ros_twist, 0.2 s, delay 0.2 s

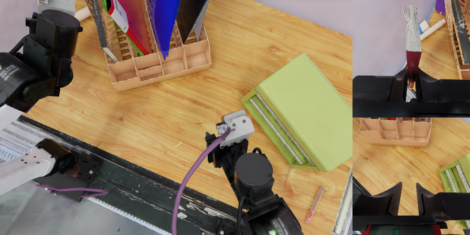R 244 -68 188, 63 58 -52, 68 -74 0, 37. L 277 389 249, 55 69 -47, 43 -71 -55, 13. Camera 155 1 749, 15 6 -99, 40 -92 0

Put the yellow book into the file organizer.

right_twist: {linear: {x: 0.000, y: 0.000, z: 0.000}, angular: {x: 0.00, y: 0.00, z: 0.00}}
right_gripper: {position: 0.037}
left_twist: {linear: {x: 0.091, y: -0.144, z: 0.076}, angular: {x: -0.26, y: -0.89, z: -0.08}}
left_gripper: {position: 0.000}
